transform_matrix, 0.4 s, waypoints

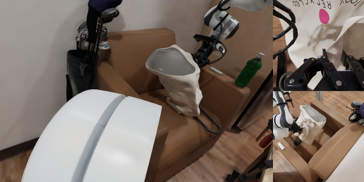R 598 -141 66, 5 75 -66, 97 -20 -15, 32. Camera 279 680 482, 53 -60 -60, -70 -71 9
matrix: 0.245 0.968 0.051 0.598 0.632 -0.200 0.748 -0.141 0.735 -0.151 -0.661 0.066; gripper: 0.032

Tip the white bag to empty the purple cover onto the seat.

matrix: 0.252 0.967 0.034 0.597 0.651 -0.195 0.734 -0.144 0.716 -0.163 -0.678 0.056; gripper: 0.000
